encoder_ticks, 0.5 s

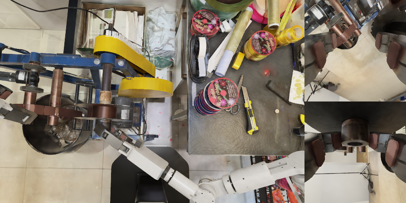R joints -62 78 148 89 -75 -58 17, 376 192 11, 55 82 -17, -2 -19 -98, 59. L joints -149 -74 114 -106 -70 148 -23, 440 426 160, -8 -3 -100, -67 -74 8, 102. Camera 364 19 838, 13 -2 -99, 0 -100 2
1343,2938,3727,3056,1190,1393,2242,59,348,1204,3341,842,1252,3731,1788,102

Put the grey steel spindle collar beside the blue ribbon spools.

1362,2960,3697,3043,1210,1367,2254,35,348,1201,3343,842,1251,3731,1785,102
